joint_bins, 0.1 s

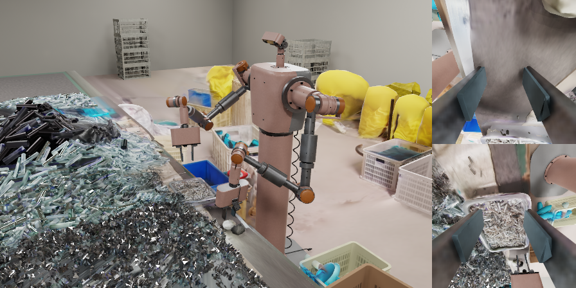R joints 147 -94 -117 -75 38 116 137, 462 -71 107, 2 25 -97, -99 10 0, 45. L joints -98 -79 111 -118 -26 113 -135, 398 332 -9, 3 -20 -98, 98 21 -1, 41. Camera 952 1672 844, -33 -88 -34, -94 35 0

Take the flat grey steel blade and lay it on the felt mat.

128 128 128 128 128 128 128 149 125 128 126 123 124 136 126 131
